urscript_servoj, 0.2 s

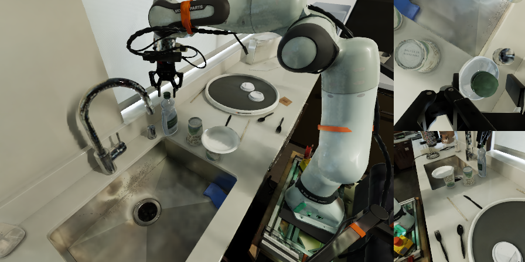R joints -2 23 3 -80 14 95 58, 642 72 387, -15 27 -95, 87 49 1, 60. Camera 138 558 824, 42 -59 -68, -81 -58 0
servoj([-0.0384, 0.3954, 0.0564, -1.4004, 0.2381, 1.6581, 1.0192])
rq_move(80)

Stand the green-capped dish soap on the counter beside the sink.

servoj([-0.0389, 0.4009, 0.0566, -1.3932, 0.2386, 1.6495, 1.0204])
rq_move(91)
